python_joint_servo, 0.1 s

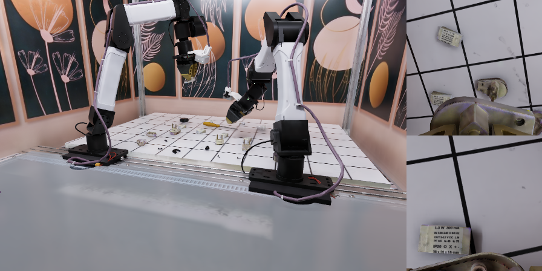R joints 22 110 73 -28 -31 -53, 375 -69 78, 15 61 -78, 98 -18 5, 54. L joints -34 108 122 -92 0 67, 309 94 256, 16 -11 -98, -96 20 -18, 13. Camera -599 -283 295, 91 32 -28, 33 -94 0
right.servo_j([0.386, 1.914, 1.277, -0.492, -0.544, -0.916])
right.gripper.move(0.054)
left.servo_j([-0.602, 1.892, 2.126, -1.608, 0.002, 1.169])
left.gripper.move(0.013)

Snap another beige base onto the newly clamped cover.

right.servo_j([0.571, 1.892, 1.159, -0.192, -0.419, -0.642])
right.gripper.move(0.013)
left.servo_j([-0.603, 1.881, 2.106, -1.579, 0.007, 1.176])
left.gripper.move(0.000)
